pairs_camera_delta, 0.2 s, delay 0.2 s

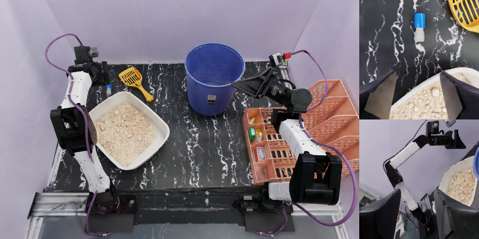R 187 -120 761, -88 -48 1, 9 -14 99, 46. L -361 -166 1055, -10 -15 98, 99 -15 8, 58. Camera 972, -1 -51 -86

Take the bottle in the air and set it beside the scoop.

R: position x=+0 y=+0 z=+0 grip=+1 | L: position x=+2 y=+6 z=-2 rotation rx=-0.4 ry=+0.2 rz=-0.1 grip=+1
